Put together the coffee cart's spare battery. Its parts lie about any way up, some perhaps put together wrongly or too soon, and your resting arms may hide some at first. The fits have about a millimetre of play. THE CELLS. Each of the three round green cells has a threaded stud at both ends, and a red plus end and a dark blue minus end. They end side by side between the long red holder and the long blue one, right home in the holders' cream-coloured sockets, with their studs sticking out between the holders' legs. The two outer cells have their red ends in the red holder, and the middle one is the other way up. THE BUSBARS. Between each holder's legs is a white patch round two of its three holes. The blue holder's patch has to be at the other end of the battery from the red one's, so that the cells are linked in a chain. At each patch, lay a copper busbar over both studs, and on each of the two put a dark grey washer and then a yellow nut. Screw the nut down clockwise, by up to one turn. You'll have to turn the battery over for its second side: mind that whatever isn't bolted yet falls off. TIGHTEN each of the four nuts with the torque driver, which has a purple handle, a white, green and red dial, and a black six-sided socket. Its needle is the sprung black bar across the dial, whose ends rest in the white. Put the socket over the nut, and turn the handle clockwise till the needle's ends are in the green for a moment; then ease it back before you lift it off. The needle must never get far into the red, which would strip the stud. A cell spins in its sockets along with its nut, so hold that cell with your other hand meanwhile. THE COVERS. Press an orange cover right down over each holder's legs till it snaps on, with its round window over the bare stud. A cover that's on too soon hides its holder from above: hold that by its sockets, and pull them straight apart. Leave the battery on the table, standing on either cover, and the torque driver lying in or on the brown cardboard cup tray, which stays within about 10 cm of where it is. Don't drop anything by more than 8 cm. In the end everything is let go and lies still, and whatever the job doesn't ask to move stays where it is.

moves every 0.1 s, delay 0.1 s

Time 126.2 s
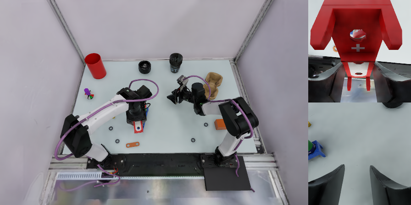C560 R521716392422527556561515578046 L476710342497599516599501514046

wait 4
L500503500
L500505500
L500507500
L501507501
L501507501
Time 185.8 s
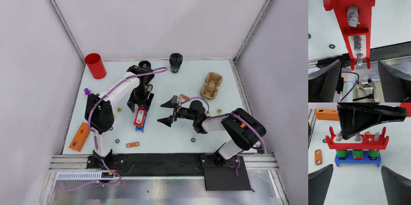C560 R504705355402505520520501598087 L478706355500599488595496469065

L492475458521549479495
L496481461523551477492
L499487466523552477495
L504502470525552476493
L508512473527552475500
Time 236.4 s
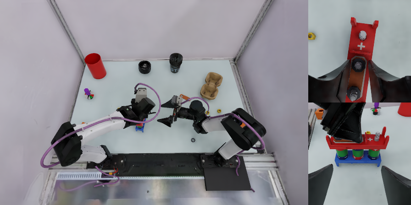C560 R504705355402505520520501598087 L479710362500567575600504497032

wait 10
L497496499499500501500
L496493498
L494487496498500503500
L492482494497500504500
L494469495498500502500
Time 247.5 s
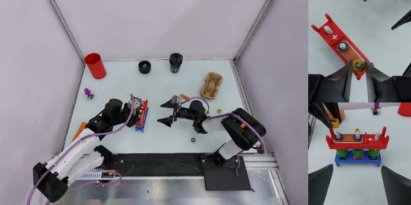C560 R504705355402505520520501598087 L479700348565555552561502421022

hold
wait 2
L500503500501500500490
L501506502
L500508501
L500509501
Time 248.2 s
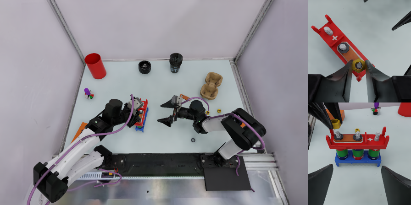C560 R504705355402505520520501598087 L479701348566555552561502421022

L500507500
L500506500
L500502501
hold
L501498501
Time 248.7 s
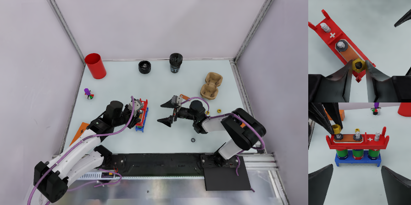C560 R504705355402505520520501598087 L479705348565555552561502421022

hold
hold
hold
hold
hold
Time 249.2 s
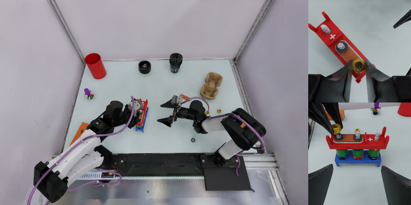C560 R504705355402505520520501598087 L479704348566555552561502421022

hold
L499503501499499501490
L499505501498499501490
L500507501497500502490
L500508501497500502490
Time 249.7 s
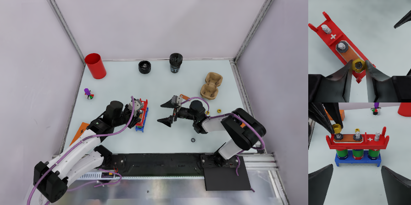C560 R504705355402505520520501598087 L479704348565555552561503421022

L500507501497500502490
L500505500
hold
hold
hold
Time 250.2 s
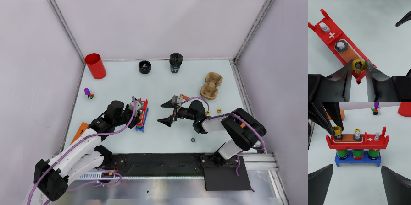C560 R504705355402505520520501598087 L479706349565557551561502421022

L499502500
L499503500
L500503500499500500514
L500502500499500500509
L500502500499500500508
L499502500
L499502500
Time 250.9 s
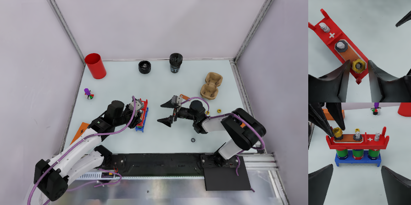C560 R504705355402505520520501598087 L479706349565557551561502421031

L500502500
L500502499
hold
hold
hold
hold
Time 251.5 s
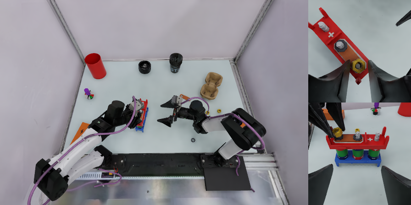C560 R504705355402505520520501598087 L480706348565557551561501421031

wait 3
L499497499
L498494498499499501500
L497491496498499502500
L496488494496499503500
L496475496497499502500
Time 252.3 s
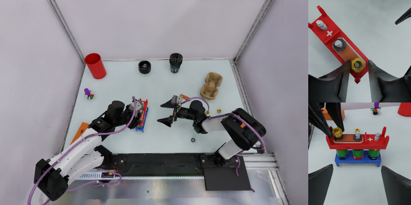C560 R504705355402505520520501598087 L479707348564559549561500420031

L498464498
L494458510502491499500
L489459520505482497500
L470484527505467497500
L452505531503454496500
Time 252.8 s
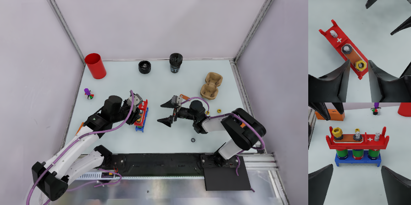C560 R504705355402505520520501598087 L478695350562556555565502424031

L439523533504445495505
L432531534505440493505
L433531536506438492508
L434528539508437490500
L435529537508439491506
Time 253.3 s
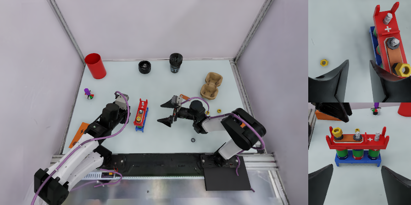C560 R504705355402505520520501598087 L458708359522554581596501473038

L436532534508441493500
L442532527506448496505
L449530522505455498500
L460521516504466499500
L468516511503474501500
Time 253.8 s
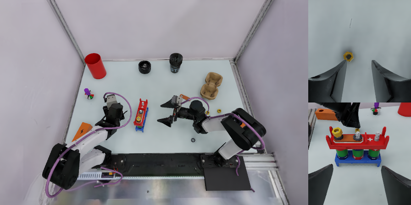C560 R504705355402505520520501598087 L439725366476557579596502528044

L480503507505483501500
L488497505505488501500
L491493503505491501500
L492493502504493501500
L493494502503494501500
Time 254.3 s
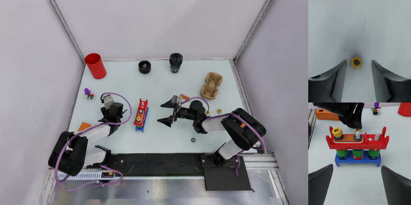C560 R504705355402505520520501598087 L433731369463557573590502544044

L493494501503494501500
L494495501502495501500
L496496501502496501500
L498496501
L499497501
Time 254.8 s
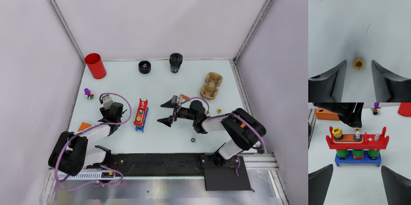C560 R504705355402505520520501598087 L431730369459555573587501549044

L501498501
L501498501
L502499501
L502499501
L502499501
hold
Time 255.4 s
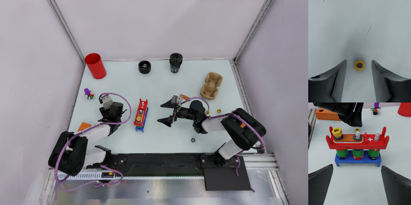C560 R504705355402505520520501598087 L431729369458554573587501550044

hold
hold
hold
L503507505503499498500
L506513510507497497500
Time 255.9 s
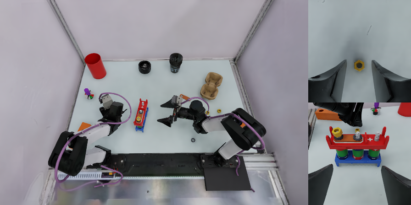C560 R504705355402505520520501598087 L431729369457554572587501550044

L505513510508497497500
L503514504505497498500
L499511498504498499500
L498511496502498500500
L497515492499499501500
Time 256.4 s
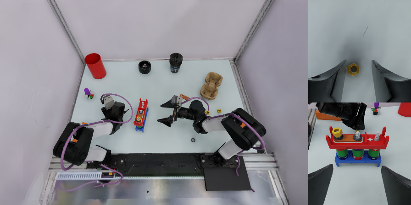C560 R504705355402505520520501598087 L432733372457553573586498552044

L497515491
L497514491498500501500
L497514491
L497514491498500501500
L497513491
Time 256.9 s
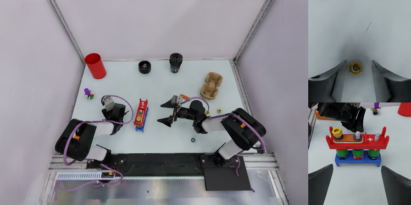C560 R504705355402505520520501598087 L431737370456554572585500552044

L498510492
L498508493
L498506494
L498507494
L498507493
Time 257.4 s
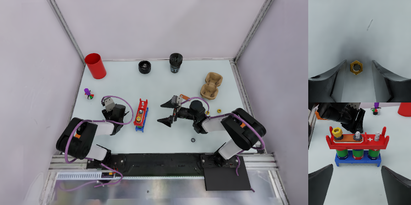C560 R504705355402505520520501598087 L431738370456554572585501552044

L498507493
L498506494
L500503497
L500500500
L500501499499500500465
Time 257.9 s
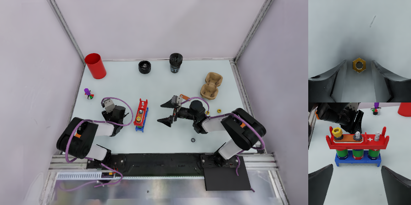C560 R504705355402505520520501598087 L431740369456554571585501552044

L500501499499499500465
L500501499499499500475
L500500499499500501488
L500500499499500501488
L499500499499500501488
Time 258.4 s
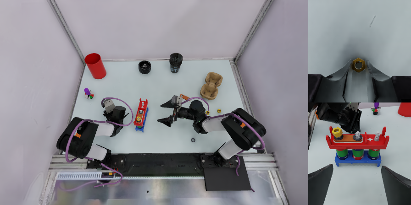C560 R504705355402505520520501598087 L431740369456554571585501552022

L499500499
L499500500
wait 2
L498498497497500501490
L497496494495500502490
L497492493495500502490
L497488494496500501490
L499481499
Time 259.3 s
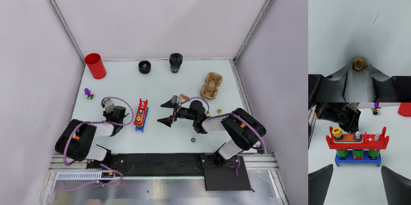C560 R504705355402505520520501598087 L430739366454557568585505552022

L501476504
L504476502500503500490
L507479497497506501490
L522470494496515501490
L539459495497524500490
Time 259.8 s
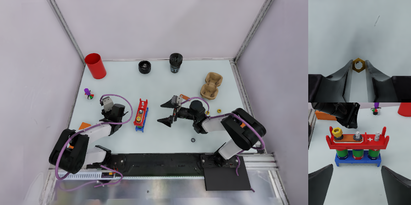C560 R504705355402505520520501598087 L430732365455558568586508551022

L557446498500533498490
L567442498502538498490
L573445494501541498490
L577448492501544499490
L577452491501543498490
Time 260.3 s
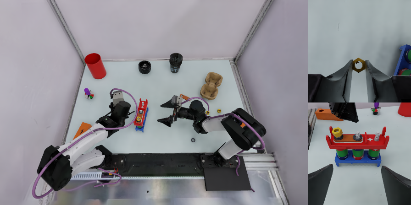C560 R504705355402505520520501598087 L452712364487556582599504513022

L577453492503542497490
L568459496505535495490
L561465500507529494490
L540488500504520496490
L526504500503513497490
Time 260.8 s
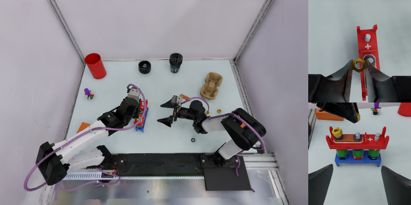C560 R504705355402505520520501598087 L475700361521556580596503473022

L516503501503508497490
L513502501503506496490
L512497502503505496490
L512494503504505495490
L512494503504505496490
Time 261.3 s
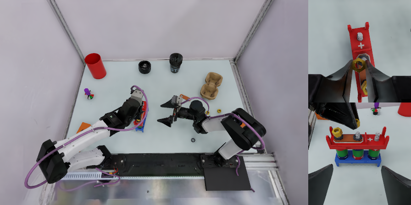C560 R504705355402505520520501598087 L477702361524557579595504468022

L512495503504505496490
L510495503503504496490
L508495503503503496490
L505495502502502497490
L502497502
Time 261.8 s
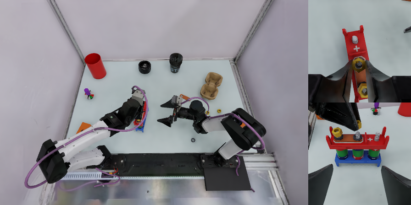C560 R504705355402505520520501598087 L480702361529554579593502464022

L500498501
hold
hold
L498500500
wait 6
L499502501
L499504503
L499507502498499501490
L498510502
L498512502
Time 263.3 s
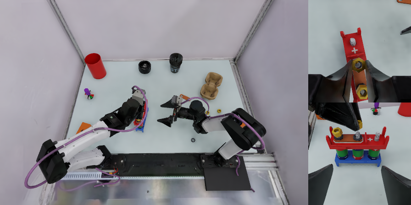C560 R504705355402505520520501598087 L481701362531553579593501463022

L498511502
L500506502
L501502503
L501500504
L501500503
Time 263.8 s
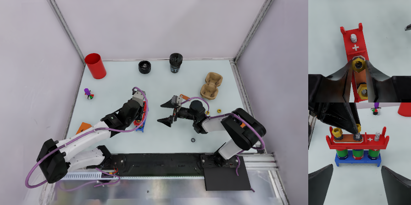C560 R504705355402505520520501598087 L480704361530555578593502463022

L501501503
L501501503
L501501502
hold
hold
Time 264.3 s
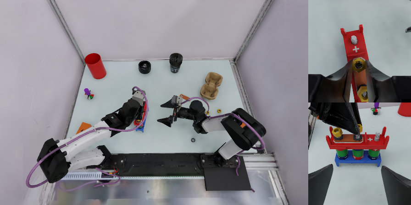C560 R504705355402505520520501598087 L480704362530554578593501464022

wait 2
L500503500499500502490
L500505500
L500507500498500503490
L500507500498500503490
L500505500
L500503500
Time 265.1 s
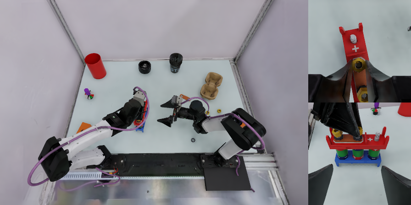C560 R504705355402505520520501598087 L480706362529557577593503463022

hold
hold
hold
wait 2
L500500500500500500514
L500500500500500500509
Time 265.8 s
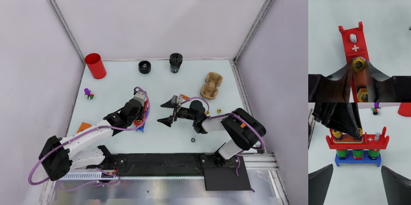C560 R504705355402505520520501598087 L480707362529557577593503463022

L500500500500500500508
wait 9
L499498499499500501500
L497495497498500502500
L495491496497500503500
L494487494496500504500
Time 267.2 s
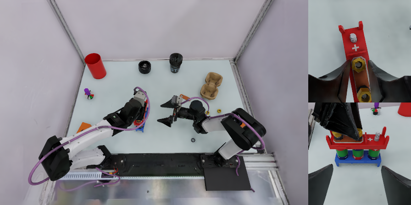C560 R504705355402505520520501598087 L480707362528558577593503463031

L496475496498500503500
L497468497
L502466494499511503500
L507468491498521505500
L486485498495529511500
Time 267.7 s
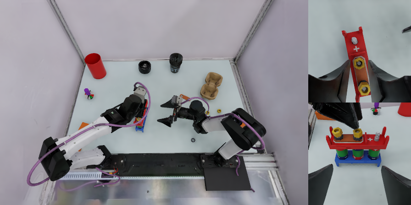C560 R504705355402505520520501598087 L481698362529559575592505460031

L464500507492532516500
L440513518490531521500
L433517520488533523500
L435518520486535523505
L436518519485536522505
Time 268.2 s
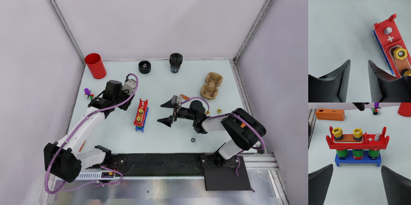C560 R504705355402505520520501598087 L459700371531573560579516441031

L438516518484536521506
L438515517484536520500
L438513517483535519500
L437513516482534518500
L436513515481534518505
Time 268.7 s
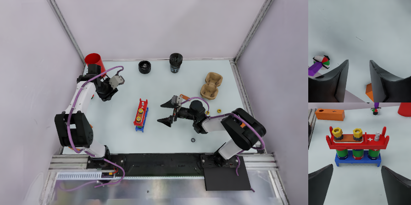C560 R504705355402505520520501598087 L433706384523589538555520419037

L434513514480533519505
L433513514479532519505
L433512514479530518500
L440511513481526516500
L446510510482523514500
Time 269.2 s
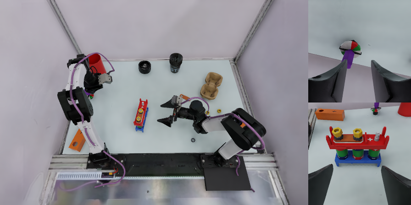C560 R504705355402505520520501598087 L406713398510598516522513403042

L461506506486516510500
L472503505490511506500
L486500495492507502500
L495498489492505500500
L501497484492503499500
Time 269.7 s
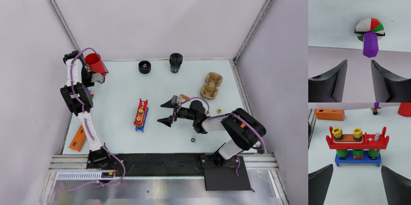C560 R504705355402505520520501598087 L389717409497600507503507400042

L502497485493502498500
L503499485494501498500
L503500486494501498500
L503500488495501498500
L502500489495501498500
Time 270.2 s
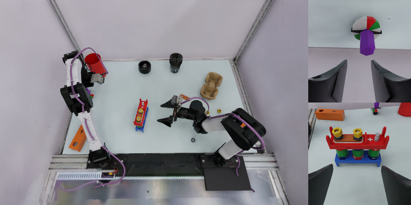C560 R504705355402505520520501598087 L389717407497600504501504400042

L501499493497500499500
L500499496
hold
hold
hold
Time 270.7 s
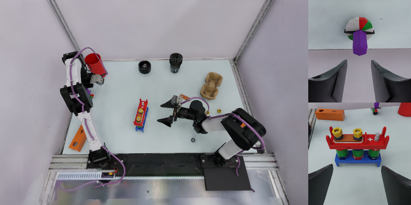C560 R504705355402505520520501598087 L389716404498600500500500400042

hold
L499511505503504501500
L497521509505508502500
L497521509505509502500
L496513511507507502500
L495503513509504503500
L497503509507502502500
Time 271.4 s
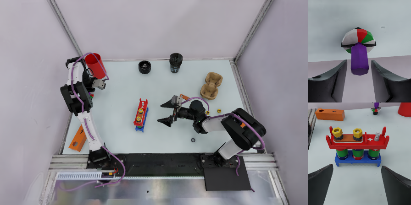C560 R504705355402505520520501598087 L389726404499600498494497400042

L498502504505501501500
L499498502504501501500
L500498500503501501500
L501498498
L501498498502500501500
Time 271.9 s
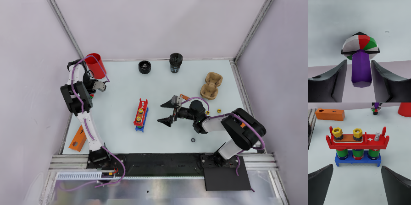C560 R504705355402505520520501598087 L389731405499600499493499400042

L501497498
L500493501503500501500
L500492501503500501500
L500490501503500501500
L500490501504500501500
